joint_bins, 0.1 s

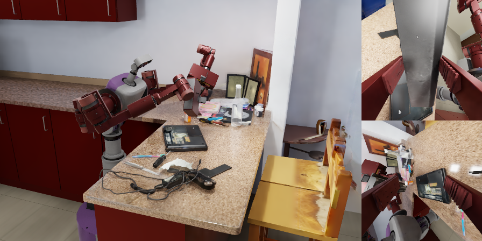R joints 42 45 13 -75 133 79 33, 544 -200 291, 7 79 -61, 11 -62 -78, 72. L joints -39 79 -33 -76 -114 80 -12, 466 -12 303, -10 -77 -63, -86 -25 44, 51. Camera 983 -1678 778, -32 88 -34, 94 34 0

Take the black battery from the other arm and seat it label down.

134 133 119 134 121 131 157 200 120 134 138 127 130 139 121 24
